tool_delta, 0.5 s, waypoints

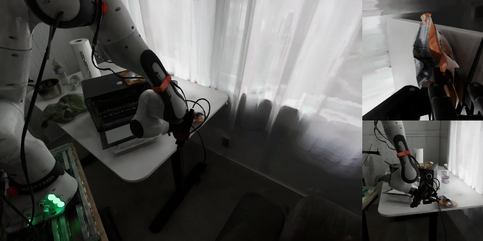R 8 591 725, 55 47 69, -36 88 -31, 18. Camera 647, -4 63 77, 100 6 0

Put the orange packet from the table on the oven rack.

R500494503504501500494
